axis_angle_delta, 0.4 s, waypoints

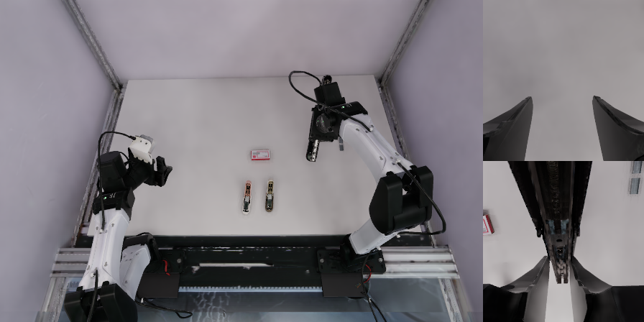R 363 -224 162, 51 -2 -86, -12 -99 -5, 16. L 268 281 161, 82 -37 -43, -41 -91 0, 59. Camera -167 -6 957, 49 3 -87, 0 -100 -3

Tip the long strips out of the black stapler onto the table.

right position: -7.5 3.2 -0.7; rotation: 0.08 1.00 0.02 24.8; gripper: 0.0
left position: 0.0 0.0 0.0; gripper: 6.0
